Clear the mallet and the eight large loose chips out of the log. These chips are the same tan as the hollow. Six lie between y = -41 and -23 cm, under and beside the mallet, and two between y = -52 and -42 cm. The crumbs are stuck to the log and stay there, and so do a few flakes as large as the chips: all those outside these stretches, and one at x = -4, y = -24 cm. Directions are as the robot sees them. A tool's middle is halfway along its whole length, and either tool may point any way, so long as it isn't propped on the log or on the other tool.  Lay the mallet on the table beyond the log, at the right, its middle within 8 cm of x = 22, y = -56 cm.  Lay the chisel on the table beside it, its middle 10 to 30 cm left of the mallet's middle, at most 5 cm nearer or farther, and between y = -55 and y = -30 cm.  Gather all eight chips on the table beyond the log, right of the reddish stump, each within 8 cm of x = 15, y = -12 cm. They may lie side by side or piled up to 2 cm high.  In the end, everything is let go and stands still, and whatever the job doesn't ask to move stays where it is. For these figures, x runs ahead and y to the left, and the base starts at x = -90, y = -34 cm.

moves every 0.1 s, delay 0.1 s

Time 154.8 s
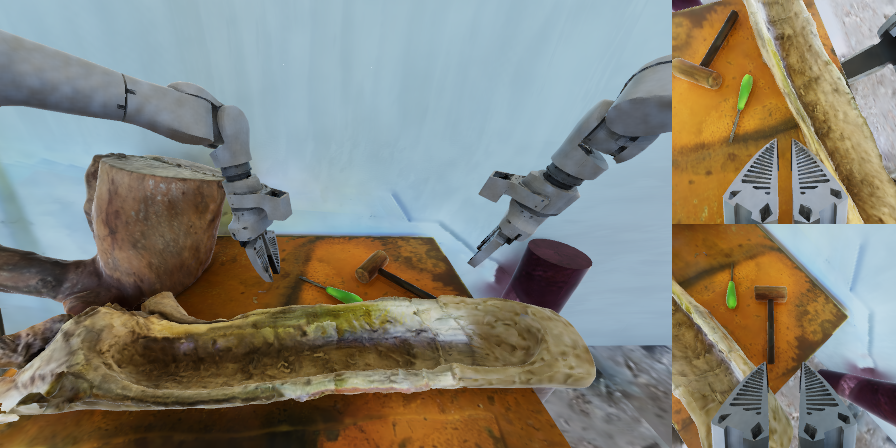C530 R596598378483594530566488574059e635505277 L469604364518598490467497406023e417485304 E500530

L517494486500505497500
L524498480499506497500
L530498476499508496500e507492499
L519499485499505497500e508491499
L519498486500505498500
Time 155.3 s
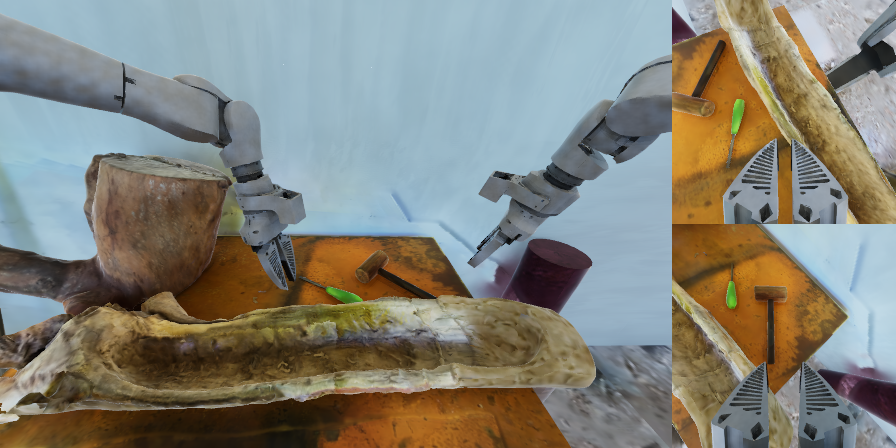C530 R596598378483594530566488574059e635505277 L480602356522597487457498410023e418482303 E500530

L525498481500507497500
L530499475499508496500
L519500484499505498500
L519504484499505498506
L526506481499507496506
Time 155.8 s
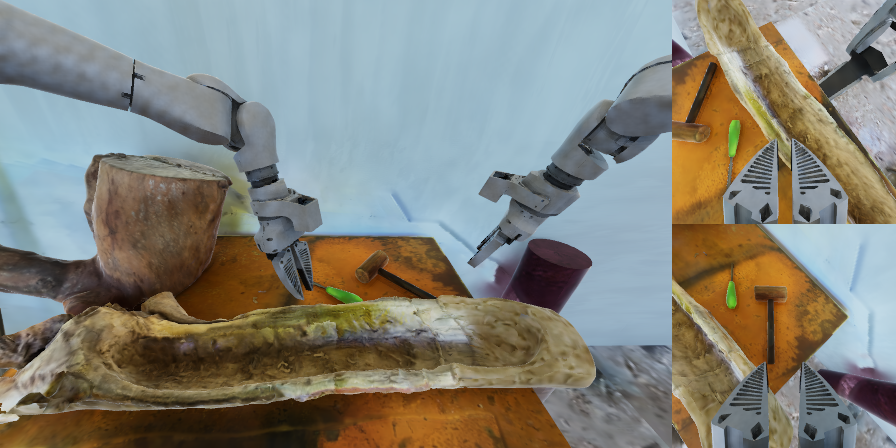C530 R596598378483594530566488574059e635505277 L490601348525596484448500414024e421480303 E500530

L530508476498509496500
L518506484498506498500
L513516490498504498500
L514527494499503498500
L515533495499504498500
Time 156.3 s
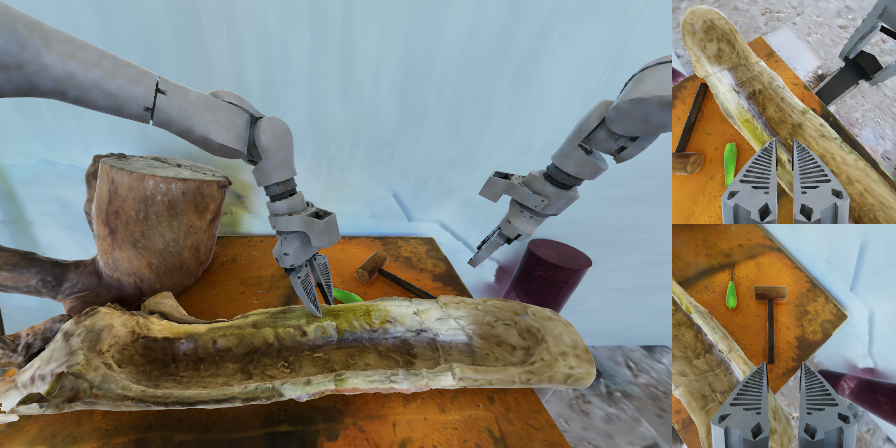C530 R596598378483594530566488574059e635505277 L501606341528594480440501420028e424483307 E500530

L509522496500503499500
L506519498
L505520500500502500500
L503521500
L503517501500502499500
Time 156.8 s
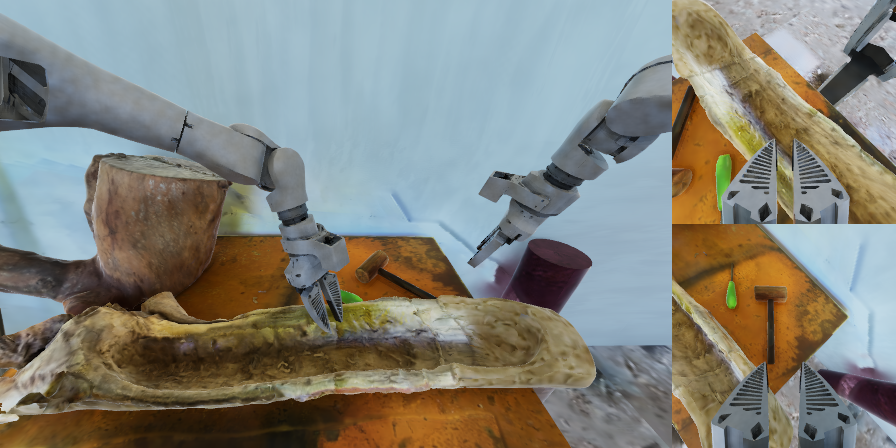C530 R596598378483594530566488574059e635505277 L506618340529593478437501423028e428489313 E500530

L503514501
L502512501
L500507501
L499506501
L500506501500501500500
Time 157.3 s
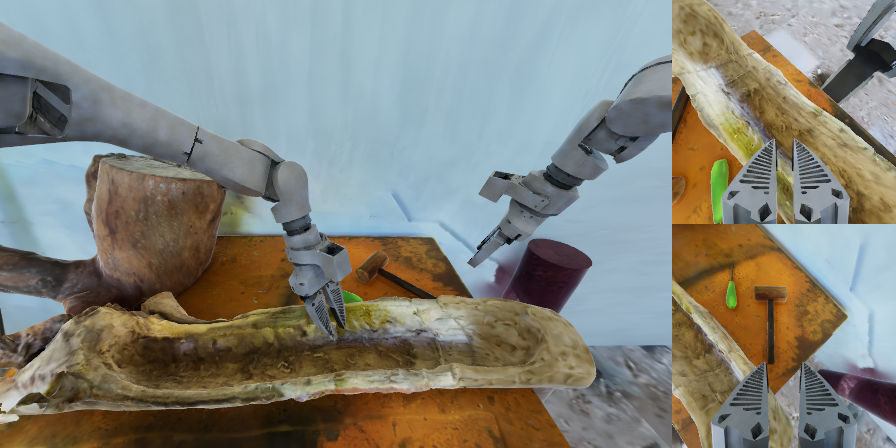C530 R596598378483594530566488574059e635505277 L507622340530593477436502423028e429492315 E500530

L500507501
L500507501
L500507501
L500506501
L500504501
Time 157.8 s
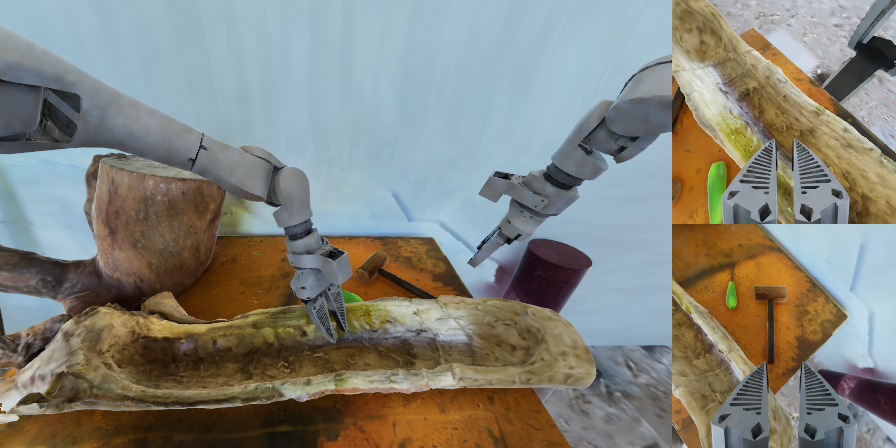C530 R596598378483594530566488574059e635505277 L508625340530593477435502424028e430494316 E500530

L499502501
L499501502
L499501502
L499501501
hold
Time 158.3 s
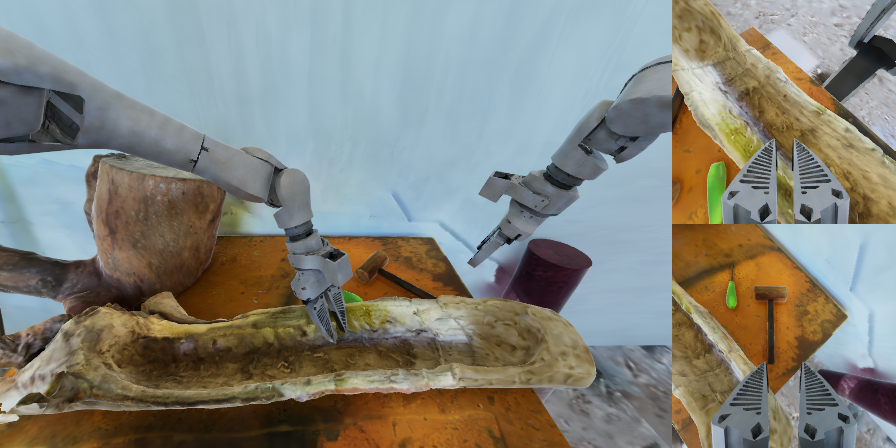C530 R596598378483594530566488574059e635505277 L508625340530593477435502424028e430494317 E500530

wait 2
L502503498500501500495
L505504496500501500495
L512509489499502501495
L516512485499502501495
L512510487
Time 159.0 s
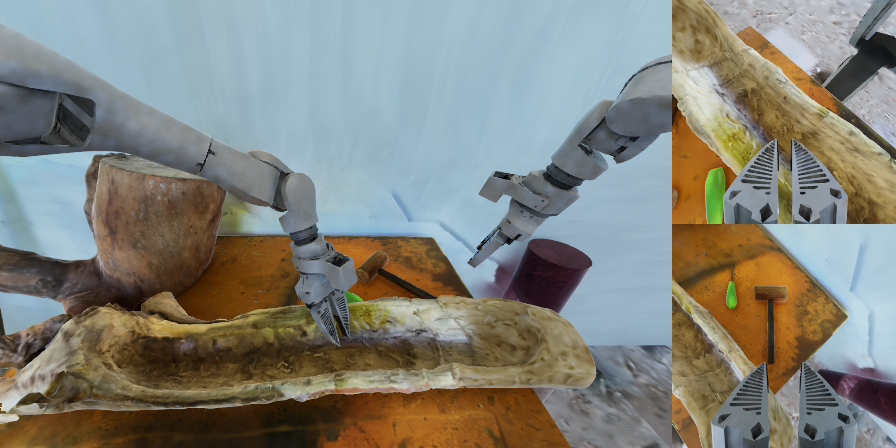C530 R596598378483594530566488574059e635505277 L510628338529593477434502425021e432495318 E500530

L509509489
L510509490498500500500
L510509490
L508507493
L505504496
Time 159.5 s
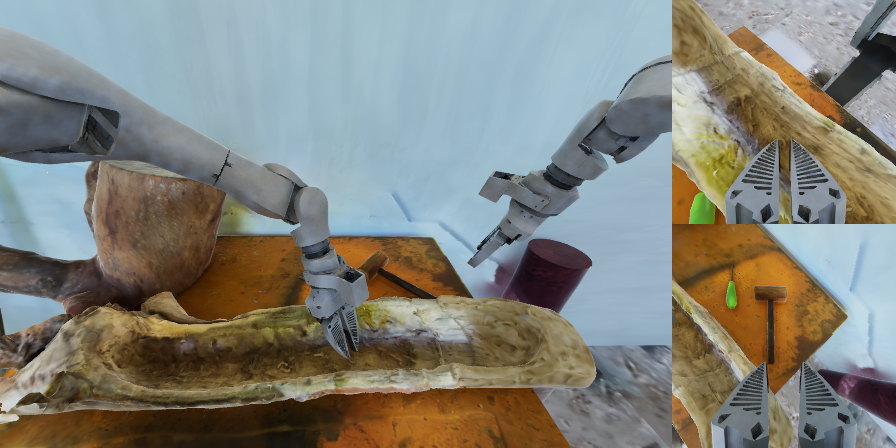C530 R596598378483594530566488574059e635505277 L515633334528593475432501426018e436497320 E500530

L503504497
L502505497
L502506497
L501505498
L500504499
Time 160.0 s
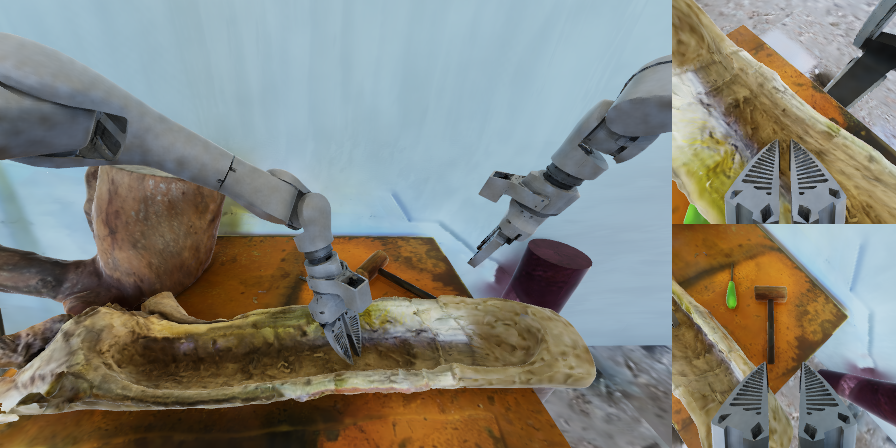C530 R596598378483594530566488574059e635505277 L517635332529592475432501426018e437499321 E500530

L499504501
L499504501
L499504501
L499503501
L499502501
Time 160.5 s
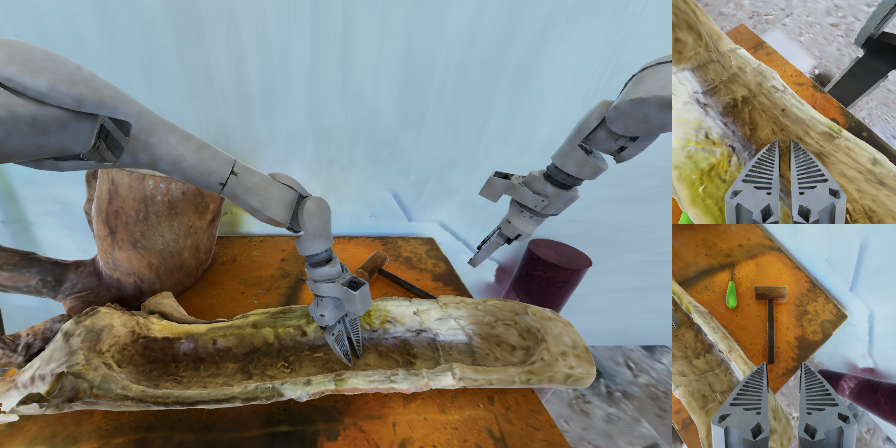C530 R596598378483594530566488574059e635505277 L517636332529592474433500426018e438500321 E500530

L500501501
L500501502
L499501502
hold
hold
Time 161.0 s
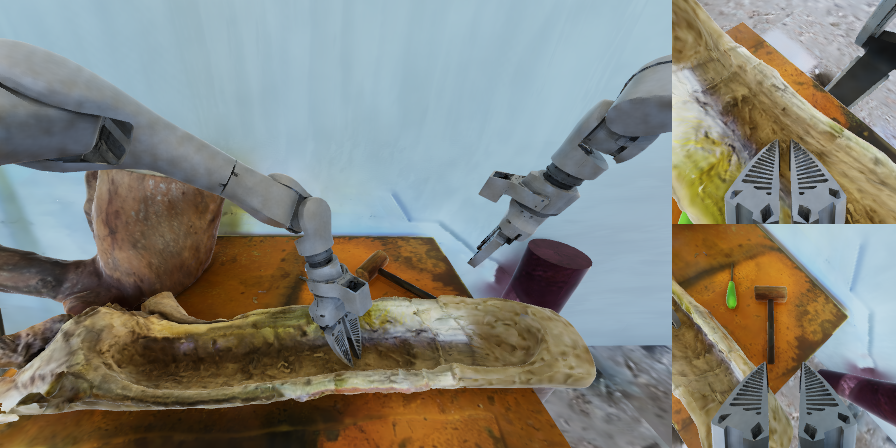C530 R596598378483594530566488574059e635505277 L517637332528592475433500426018e438500321 E500530

hold
L500502500
L499503499500500501500
L499503500
L500502500
L500502500
L500502500
L500502501500500500495
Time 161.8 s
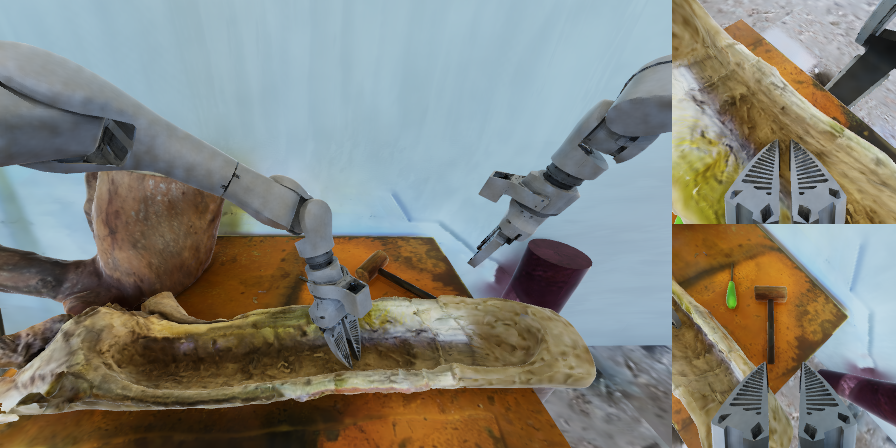C530 R596598378483594530566488574059e635505277 L516638332528593475433500426018e439500322 E500530

L500502501500500500495
L501502500500501500495
L501502500500501500495
L501501500500500500495
L500500500500500499495
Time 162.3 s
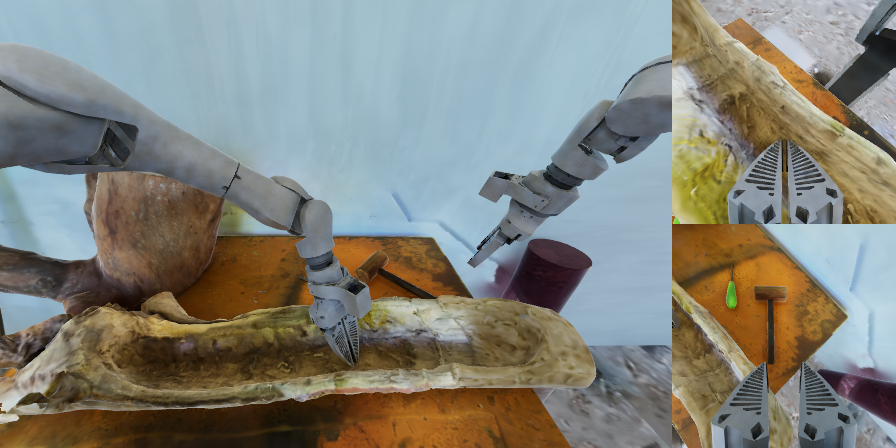C530 R596598378483594530566488574059e635505277 L516638332527593474433499426006e439501322 E500530

hold
hold
hold
L501500499500501500509
L501499499
L501498499
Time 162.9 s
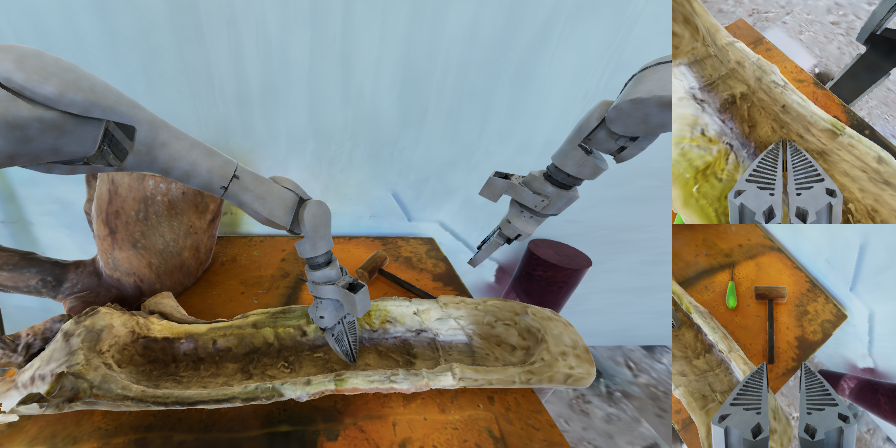C530 R596598378483594530566488574059e635505277 L516638333528593475433500426005e438501322 E500530

L500496499
L500495499
L500491500
L501489500
L496482505
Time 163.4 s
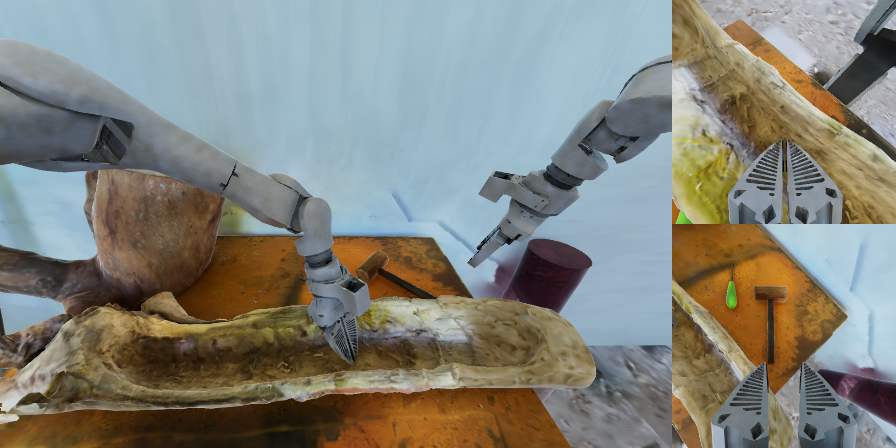C530 R596598378483594530566488574059e635505277 L516637333527593475432500426005e438499321 E500530

L490476510
L486475515
L484477519
L487484515
L492489511
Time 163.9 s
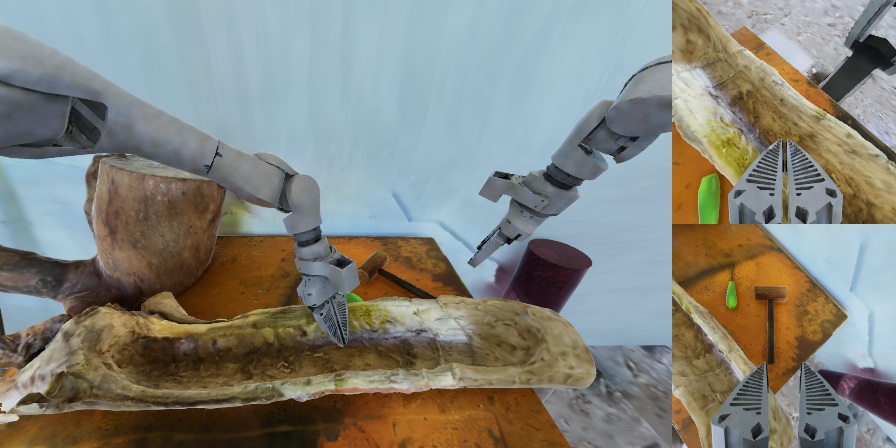C530 R596598378483594530566488574059e635505277 L509627338527593474432499426005e434495318 E500530

L496494505
L499497503
L500498501
L500498501
L500498501
L500498501
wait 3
L498494499501500501500
L496489498
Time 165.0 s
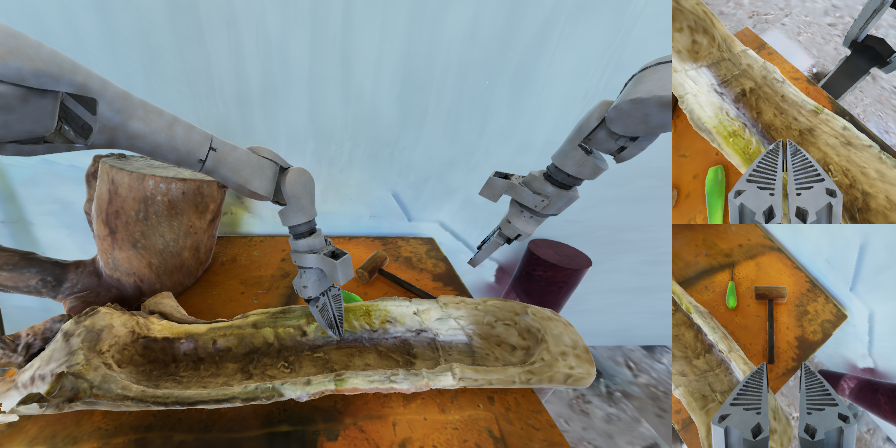C530 R596598378483594530566488574059e635505277 L508624340527593475432500427005e432493316 E500530

L487476497503499504500
L479466497505499506500
L474470506506499506500
L471480514505499505500
L469487517505499504500
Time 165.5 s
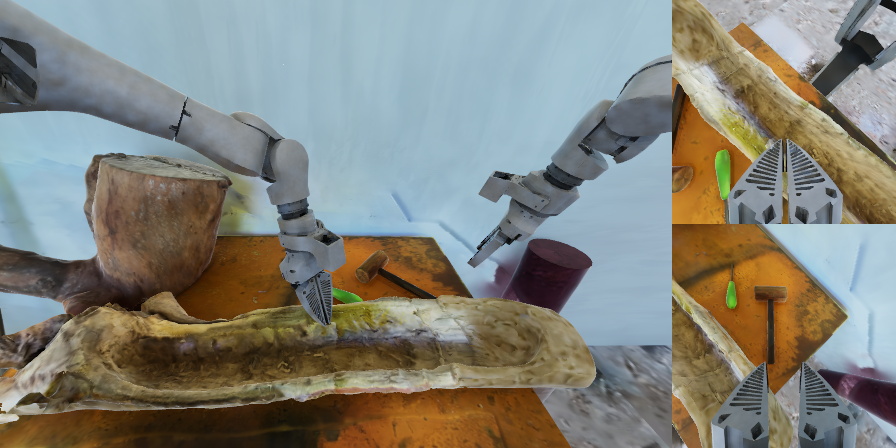C530 R596598378483594530566488574059e635505277 L499614340520596481432500426005e428484310 E500530

L471492519504499504500
L472497521503500503500
L471499524503500503500
L482500514
L483499514502500502500
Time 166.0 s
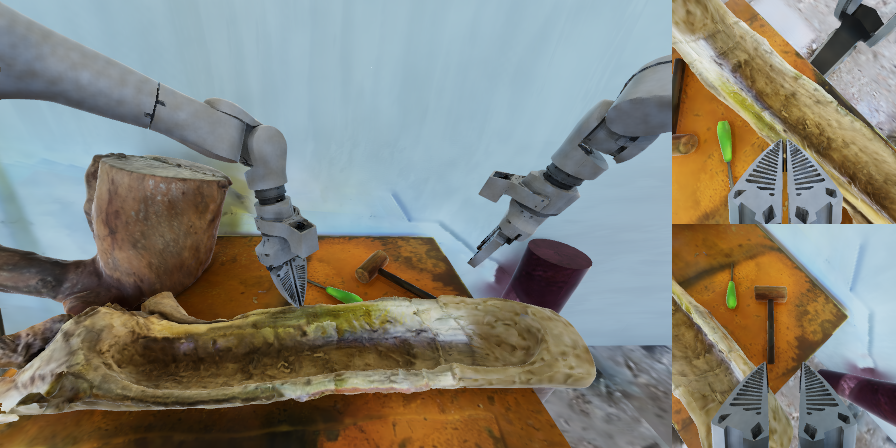C530 R596598378483594530566488574059e635505277 L484611350514598487433500426004e424482307 E500530

L475500519503500503500
L470500523504500504500
L482500514
L483501514502500502500
L476503518502500503500e504498501
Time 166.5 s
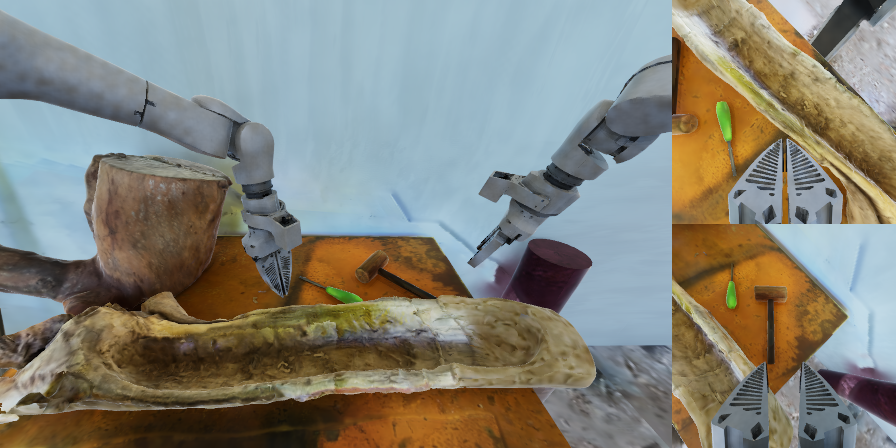C530 R596598378483594530566488574059e635505277 L473611359509599492433500426004e423482306 E500530

L470505521503500503500e505498502
L484501515503500502500
L486507513
L480515516502500502500
L473521517502500502500
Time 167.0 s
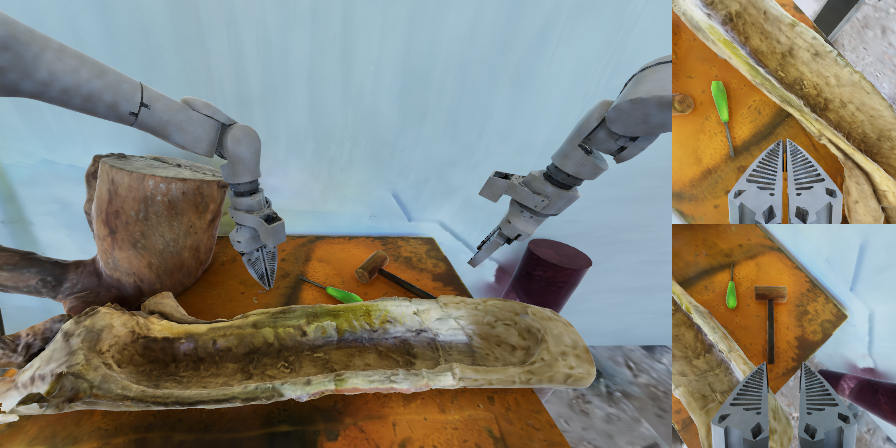C530 R596598378483594530566488574059e635505277 L462614366505600495433500426004e424483307 E500530

L485514509
L486517507501500501500
L482523511502500502500e504510508
L477527512e504514510
L487516508
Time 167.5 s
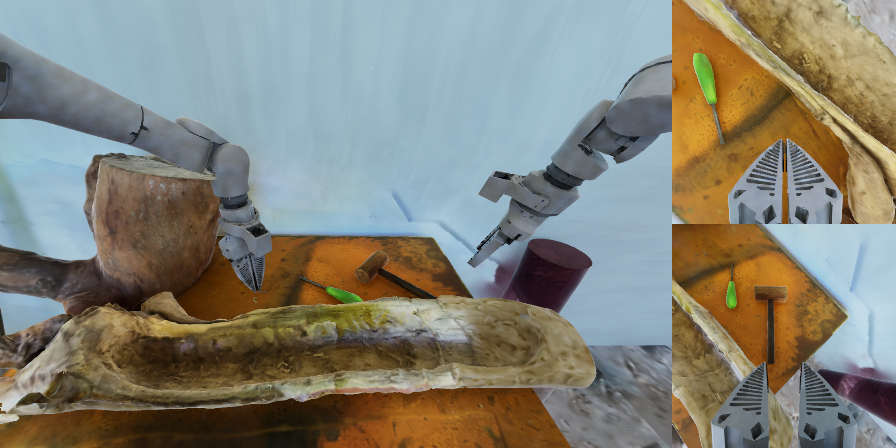C530 R596598378483594530566488574059e635505277 L452623372502600498433500426004e423488310 E500530

L489520506501500501500
L488526507
L486528506501500502496
L492518503
L498516500
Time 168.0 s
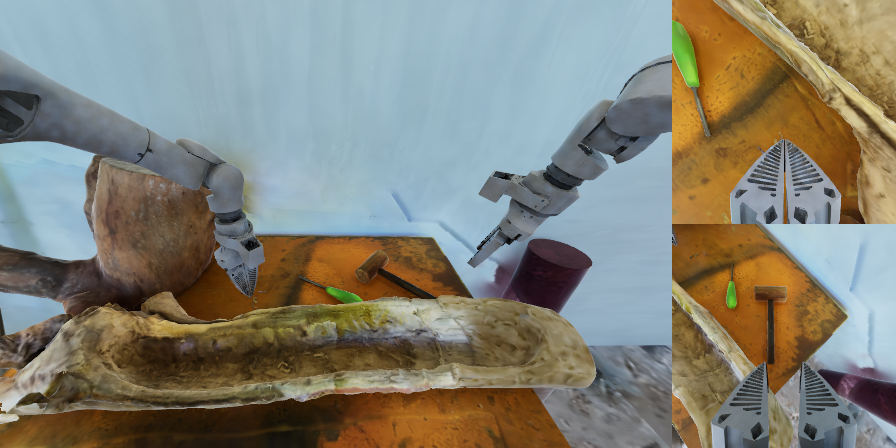C530 R596598378483594530566488574059e635505277 L445633376500600500433500426000e424494313 E500530

L500500500
L500500500
L501500501500500500508
L501502500
L501502500
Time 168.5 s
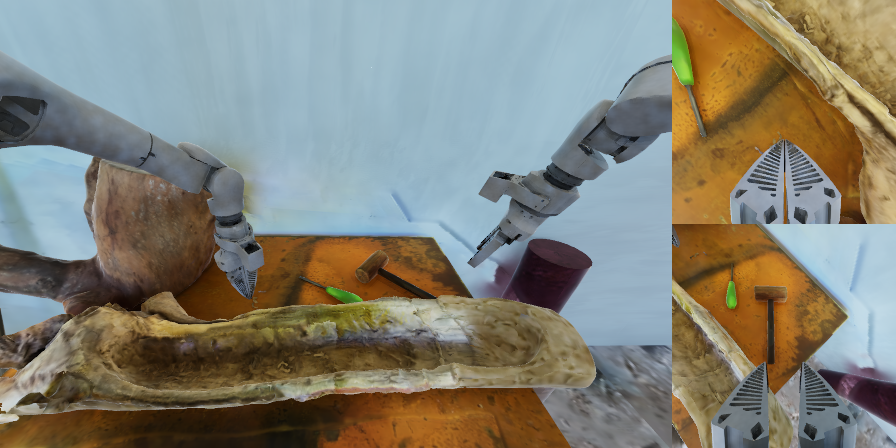C530 R596598378483594530566488574059e635505277 L444634376500600501433500426000e424495314 E500530

L502502499
L502501499
L502502500501498501523
L501502500502497502523
L500502502503492505514
L499502503505489508500
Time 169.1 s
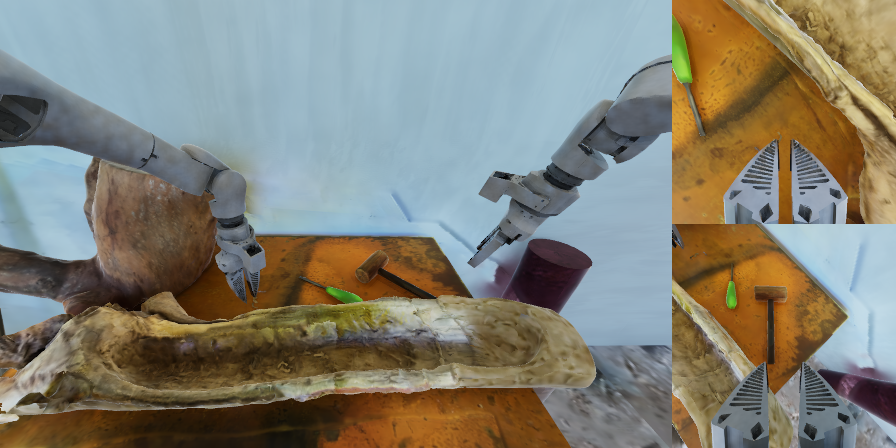C530 R596598378483594530566488574059e635505277 L445635376497600502435500424021e426494314 E500530

L499503503506487510500
L498504503506485511500
L498504504507485512500
L498505502507486512500
L498505500506487511500
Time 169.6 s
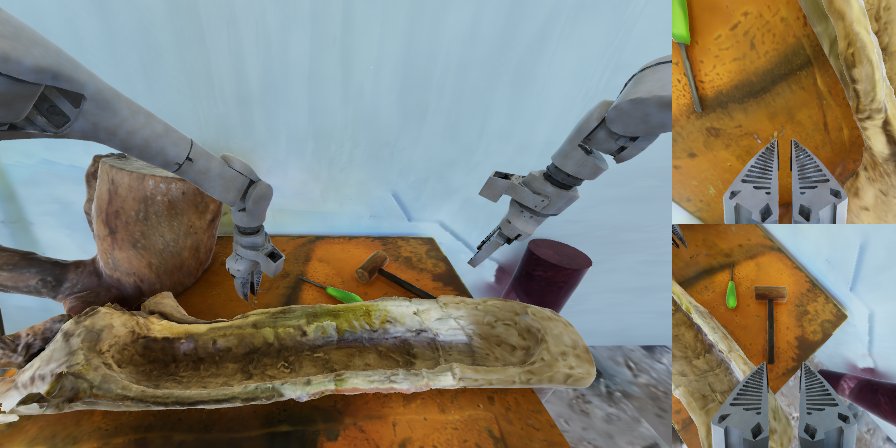C530 R596598378483594530566488574059e635505277 L444636379476597510458499409022e436493318 E500530

L497505500505487510500
L497505499503491507500
L497503499502494505500
L498501499501497503500
hold
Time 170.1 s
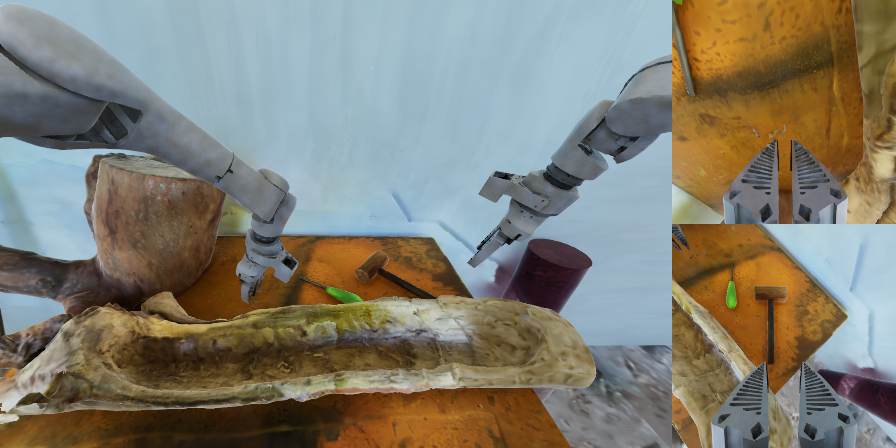C530 R596598378483594530566488574059e635505277 L444638379465593511470500405022e444496321 E500530

Le496502501
L498500499e496502500
L496501499
L498501499
hold
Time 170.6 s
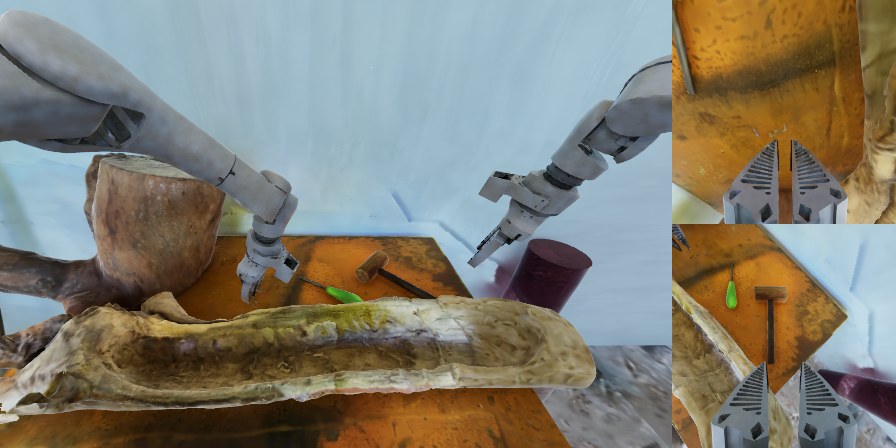C530 R596598378483594530566488574059e635505277 L444638379464593511470500404022e445496321 E500530

hold
hold
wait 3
L502503499500497500495
L503506497500495500495
L503508496500496500495
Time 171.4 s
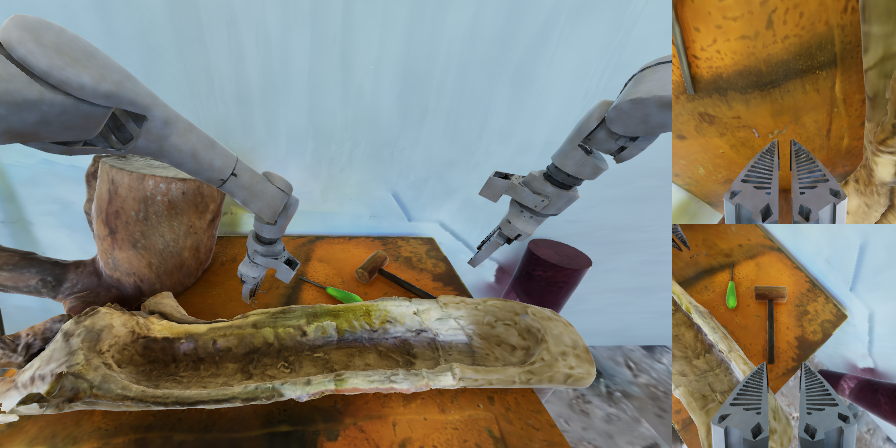C530 R596598378483594530566488574059e635505277 L444639379464593511472501404019e445497322 E500530

L502509497
L502508499
L502507499
L501504499
L501504499
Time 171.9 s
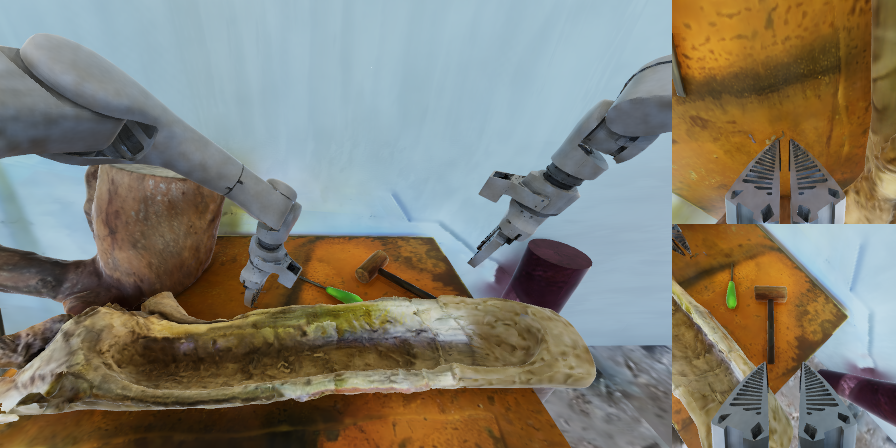C530 R596598378483594530566488574059e635505277 L445642378463593510474500403015e446500323 E500530

L501505500
L501504500
L501503500
L501502500
L501502500
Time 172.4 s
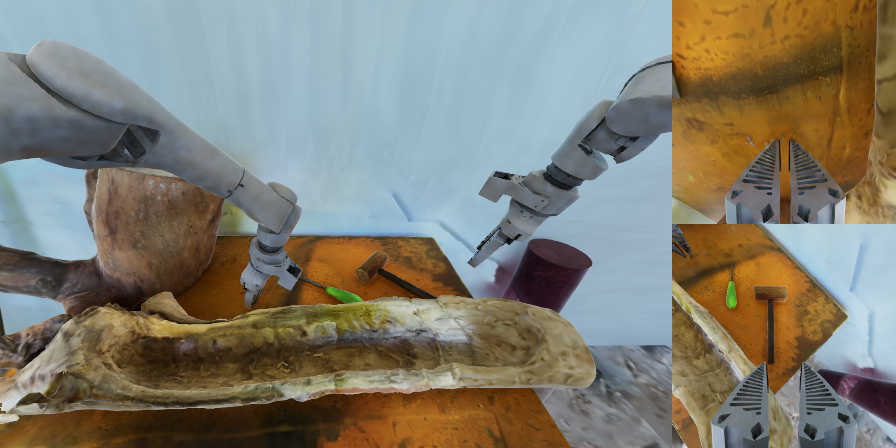C530 R596598378483594530566488574059e635505277 L444644378463593510474500403015e446501323 E500530

hold
hold
hold
hold
hold
L501501501
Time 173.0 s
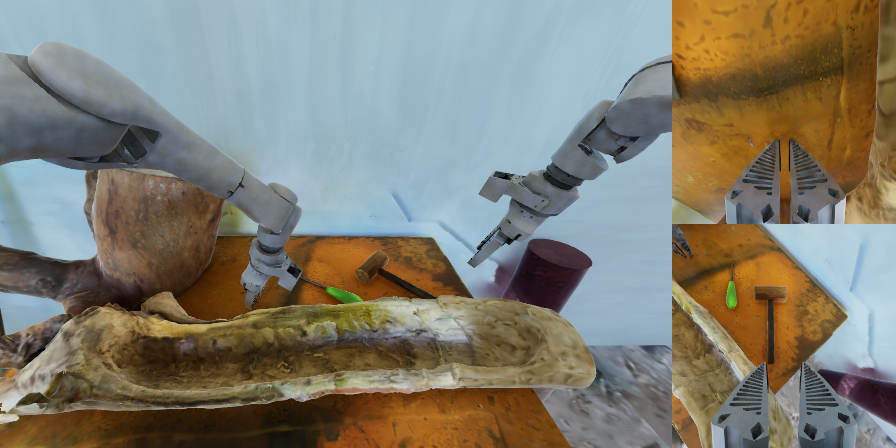C530 R596598378483594530566488574059e635505277 L445644378464593510475500403015e446502323 E500530

L501502502
L501503501
L501503500
L501502500
hold
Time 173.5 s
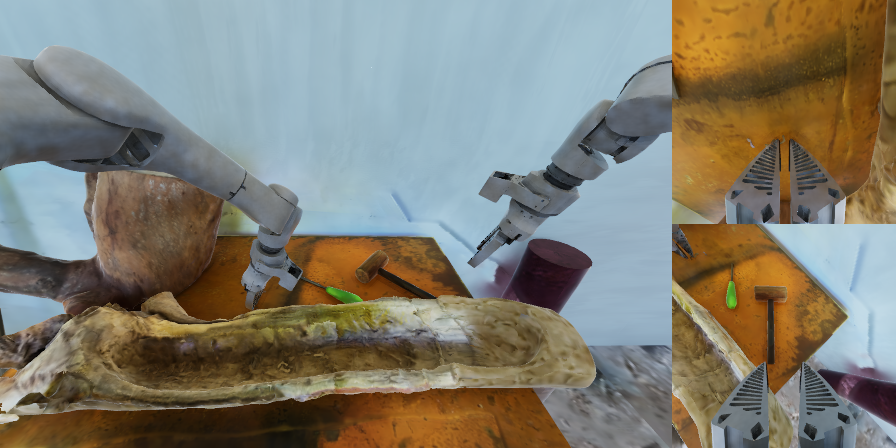C530 R596598378483594530566488574059e635505277 L445645378464593510475501403015e446502324 E500530

L501501500
L501502500
L500502500
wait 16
L500501500500500499495
L500501500500500499495
L500501501500500500495
L501502501500501500495
L501502501500501500495
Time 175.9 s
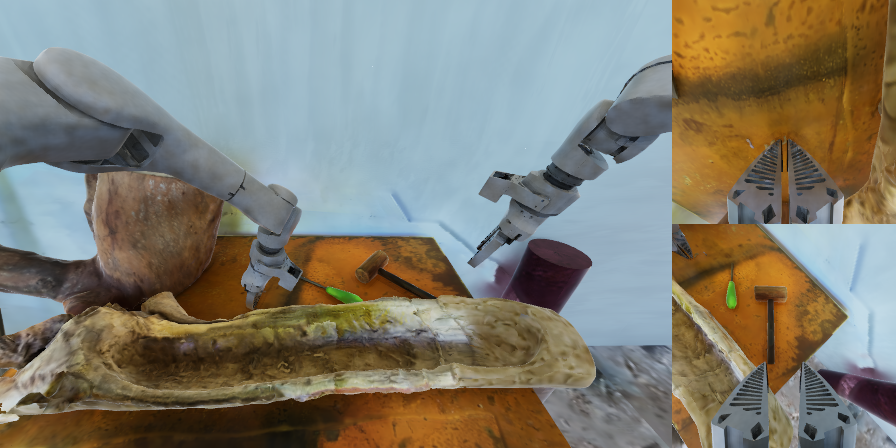C530 R596598378483594530566488574059e635505277 L445645378464593510476501403007e446503324 E500530

L500501501500500500495
hold
hold
L500501500500501500509
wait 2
L501500501
L501498501
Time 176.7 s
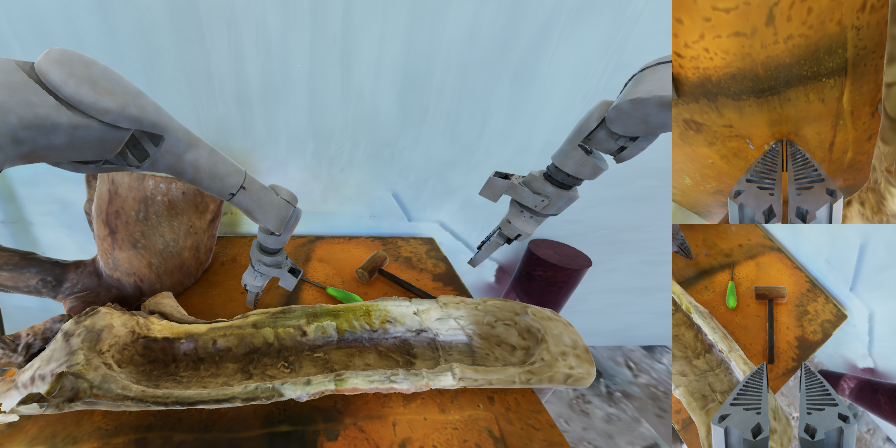C530 R596598378483594530566488574059e635505277 L445645378464593510476501403005e446502324 E500530

L500497501
L501491501
L501486500
L503485500
L506486500
L505492499
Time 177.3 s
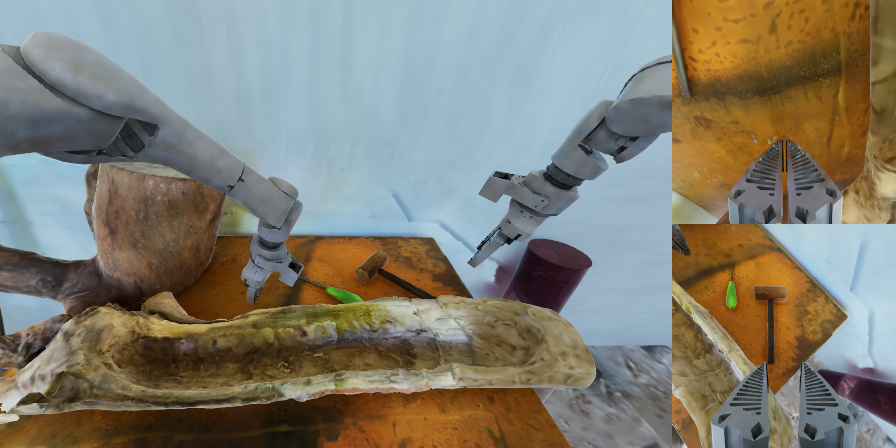C530 R596598378483594530566488574059e635505277 L446640379464593510475501403005e446499323 E500530

L502496499
L499499498
L499499498
hold
hold
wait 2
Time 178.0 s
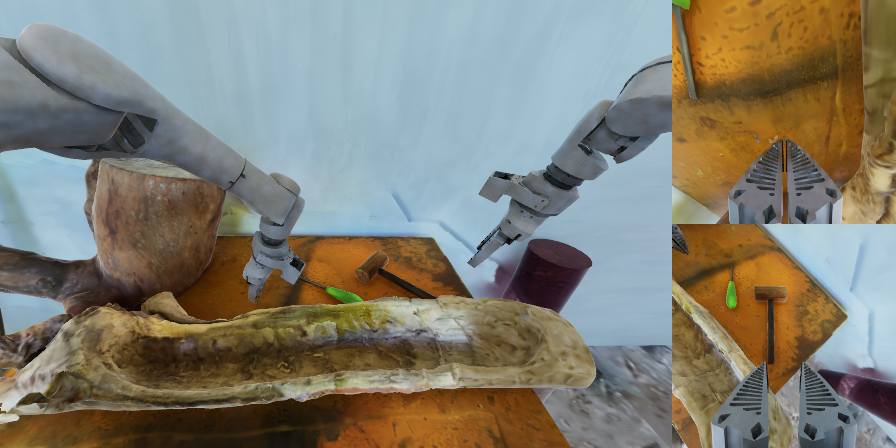C530 R596598378483594530566488574059e635505277 L447639378464593510475501403005e447498322 E500530

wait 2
L504502502
L509505503
L507505502
L504507501
L504507501
L505508501
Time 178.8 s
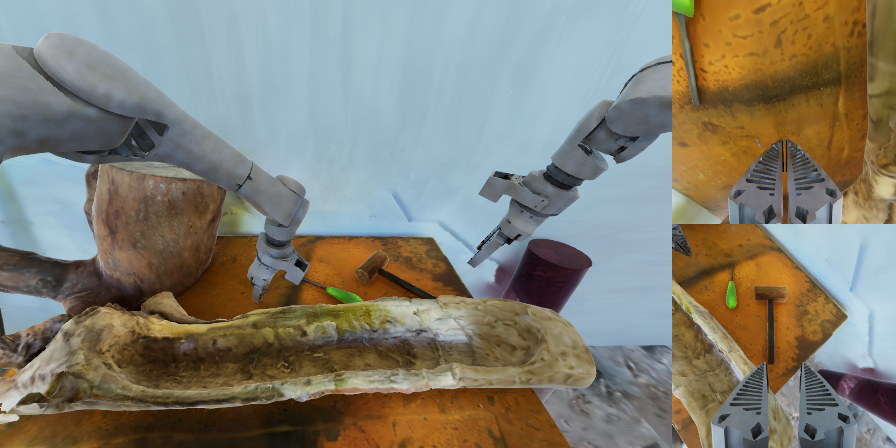C530 R596598378483594530566488574059e635505277 L450641379464593510475501403005e449500323 E500530

L504507502
L502505502
L501505501
L501506501
L501506501
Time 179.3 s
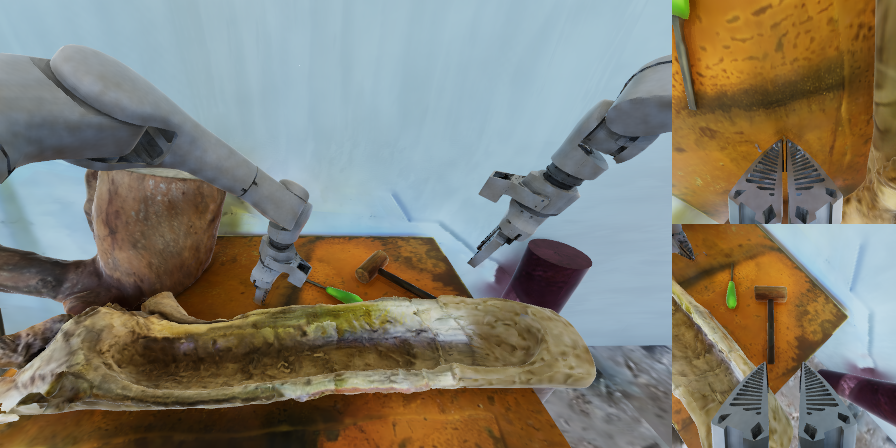C530 R596598378483594530566488574059e635505277 L451643379464593510475500403005e450502324 E500530

L501505502
L500504502500500500516
L500502502500500500516
L501501501500500500510
L501502501
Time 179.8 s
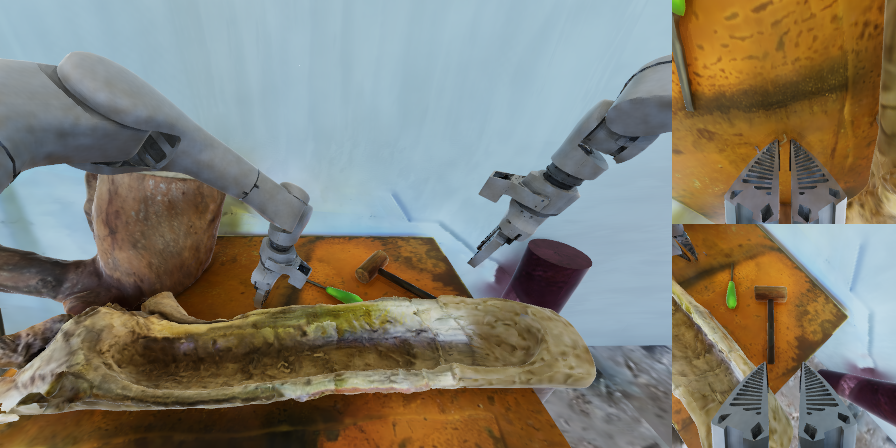C530 R596598378483594530566488574059e635505277 L451644379464593510475500403019e450503324 E500530

hold
hold
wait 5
L500493499500499497500
L500487498500498495500
L501471496500496491500
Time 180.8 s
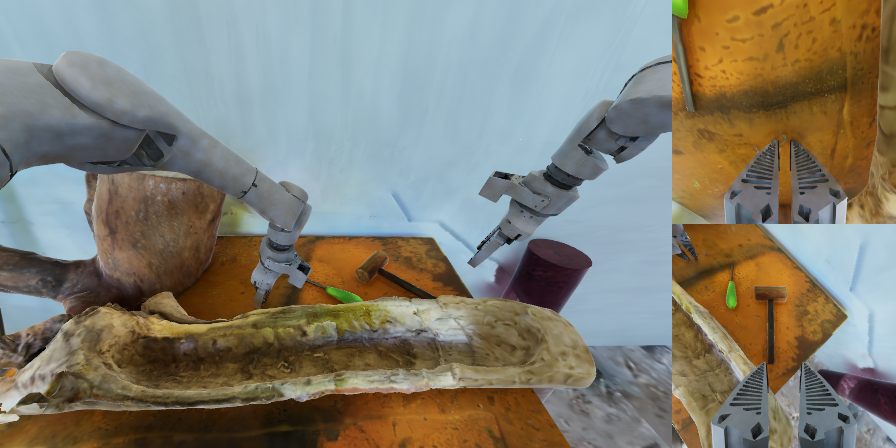C530 R596598378483594530566488574059e635505277 L451643379466593509476500403020e448501323 E500530

L503458493500494487500
L506448490500492483500
L509445487500491482500
L514445485500491481500
L517446483500491481500e448483461
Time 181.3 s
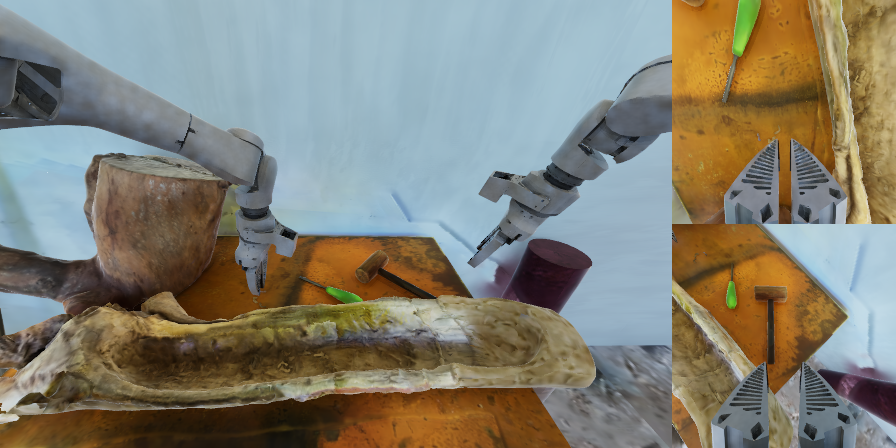C530 R596598378483594530566488574059e635505277 L455622373489599505488504401020e428488312 E500530

L519451480500491481500e449491460
L518457475500490482500
L519472473500491484500
L520484472500493486500
L518491473500494488500
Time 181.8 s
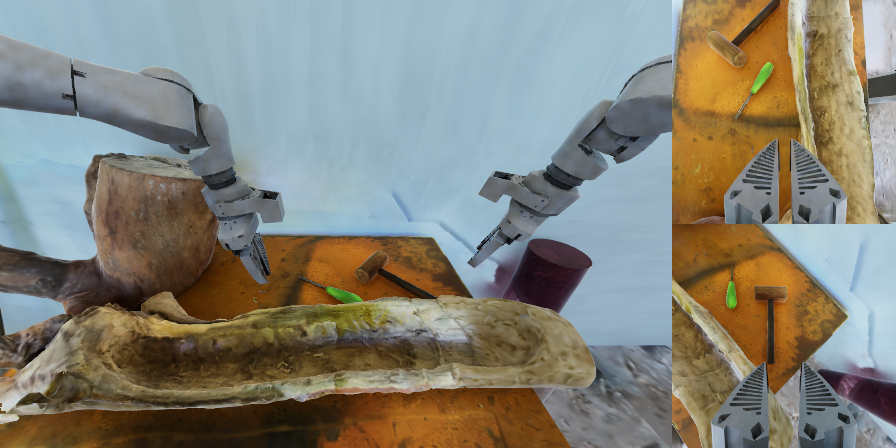C530 R596598378483594530566488574059e635505277 L465603361519598505503505400020e407484294 E500530

L518494473500494488500
L519497471500493488500
L519499469499493488500
L511499480499496493500
L512504481500496492505
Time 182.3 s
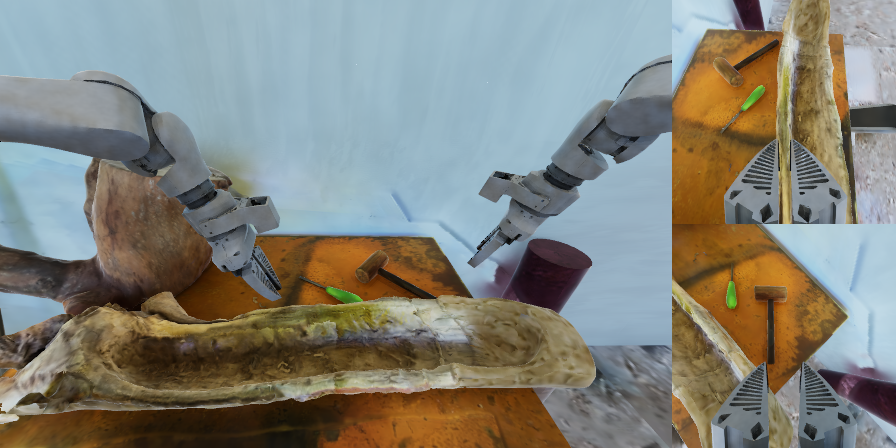C530 R596598378483594530566488574059e635505277 L475601348537592508513503401020e394493280 E500530

L517509476500494489505
L517509474499494489500
L512518484499496492500
L509529490500497494500
L509534491500498495500
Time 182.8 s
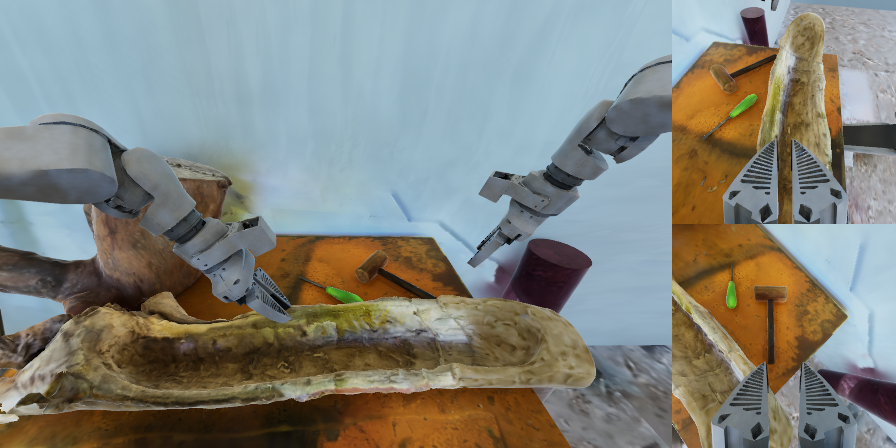C530 R596598378483594530566488574059e635505277 L482610338550586511521500402024e387505272 E500530

L507522493500499497500
L505520496500499498500
L504521498
L503521497500499498500
L501517498
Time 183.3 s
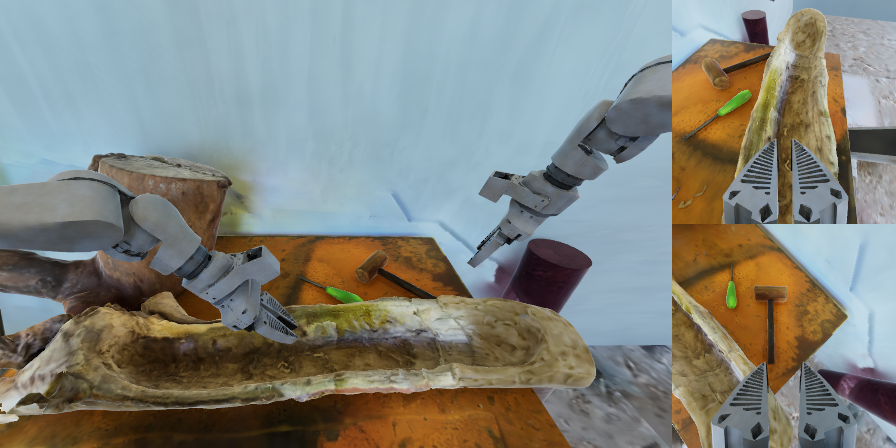C530 R596598378483594530566488574059e635505277 L485620336554584512523499403024e386511272 E500530

L501513500500499498500
L501511501e502496506
L500507501e503493506
L501500506
L501502503
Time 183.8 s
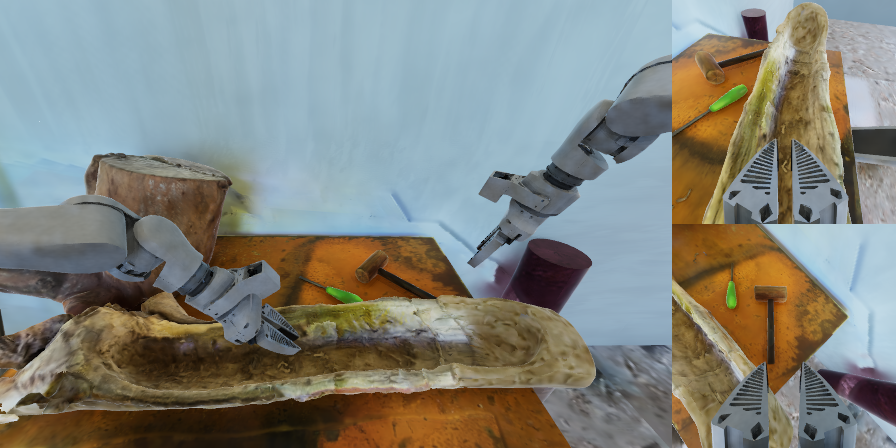C530 R596598378483594530566488574059e635505277 L485626335555583512523498403024e386511274 E500530

L501505500
L501506499500499499500
L501506498
L500506500e502495505
L500504501e503492506
